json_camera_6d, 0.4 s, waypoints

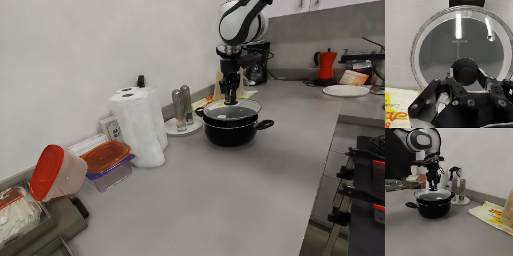R 162 -122 787, 13 89 44, -62 41 -66, 46. Camera 437, -12 -89 -44
{"arm": {"position": [0.162, -0.122, 0.787], "rotation": [0.770, 0.188, -0.610, -0.625, 0.413, -0.662], "gripper": 0.046}}

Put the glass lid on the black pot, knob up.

{"arm": {"position": [0.159, -0.104, 0.800], "rotation": [0.772, 0.191, -0.606, -0.623, 0.413, -0.664], "gripper": 0.005}}
